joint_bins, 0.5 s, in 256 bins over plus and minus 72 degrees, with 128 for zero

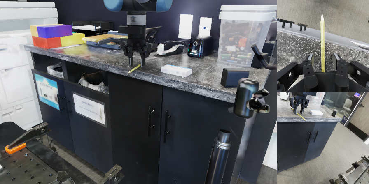R joints -176 -44 68 -115 -90 169, 758 187 25, 1 0 -100, -26 97 0, 42. Camera 92 -319 248, 73 55 -40, 60 -80 0

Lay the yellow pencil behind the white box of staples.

128 128 128 128 128 128 2
